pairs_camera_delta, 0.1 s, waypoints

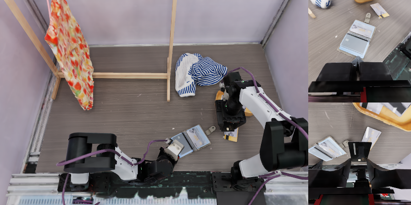R 306 96 947, 6 44 90, 100 -5 -4, 53. L 93 219 956, 63 -37 68, 74 55 -39, 0. Camera 960, -3 -50 -87

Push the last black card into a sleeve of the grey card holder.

R: position x=-23 y=+6 z=+0 rotation rx=-2.3 ry=-5.0 rz=-12.2 grip=-4 | L: position x=-8 y=+9 z=+9 rotation rx=-0.6 ry=-2.6 rz=+2.6
